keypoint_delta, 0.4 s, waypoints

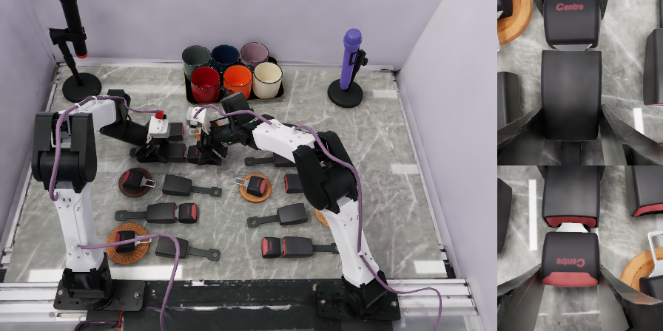R -78 925 560, -83 56 0, 3 4 100, 51. L -174 928 563, 84 54 -2, -4 3 -100, 49. Camera 963, 5 87 49, 100 -6 0

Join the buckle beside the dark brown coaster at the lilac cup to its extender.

R493508494500501541496496456 L497511491504496541500500453
